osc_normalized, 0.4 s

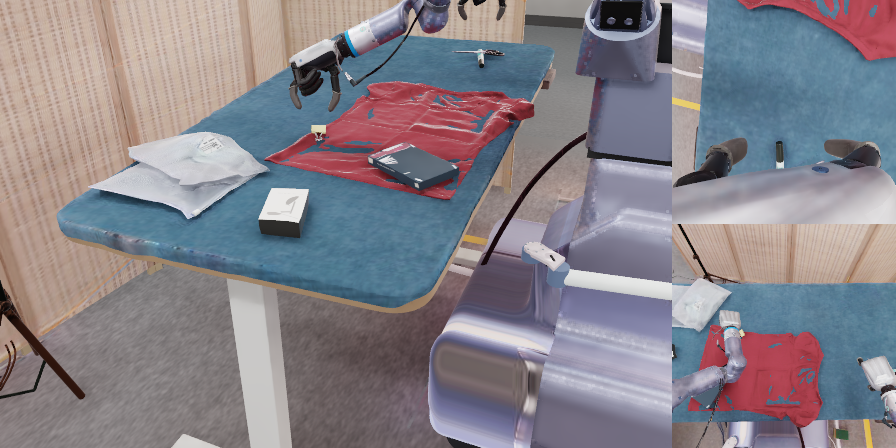R 350 -334 165, 0 0 -100, 97 26 0, 73, tips -11 85 137, -19 150 142, -22 84 85, -39 81 76, -54 84 60. L 568 206 80, 0 0 -100, 99 15 0, 61, tips 7 90 132, 21 145 143, 26 84 89, 39 86 72, 55 88 60. Camera -68 1408 565, 39 -78 -50, -90 -43 -4

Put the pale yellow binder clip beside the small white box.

[0.000, 0.000, 0.000, 0.000, 0.000, 0.000, -0.55, 0.000, 0.000, 0.000, 0.000, 0.000, 0.000, 0.000, 0.000, 0.000, 0.000, 0.000, 0.000, 0.000, 0.000, 0.000, 0.029, -0.091, -0.110, 0.000, -0.001, -0.002, -0.10, 0.000, 0.000, 0.000, 0.000, 0.000, 0.000, 0.000, 0.000, 0.000, 0.000, 0.000, 0.000, 0.000, 0.000, 0.000]
